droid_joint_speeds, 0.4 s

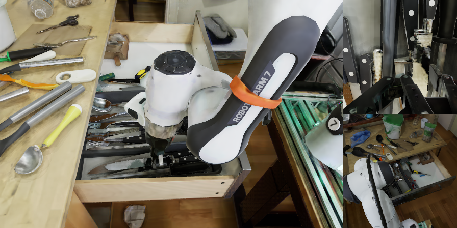R joints 16 29 -9 -137 11 171 -14, 511 36 66, 10 -3 -99, -19 98 -5, 33. Camera 496 359 630, -4 -66 -75, -100 -1 6

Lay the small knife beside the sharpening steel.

[0.35, -0.25, -0.43, -0.10, -0.34, -0.17, 0.19, 0.74]
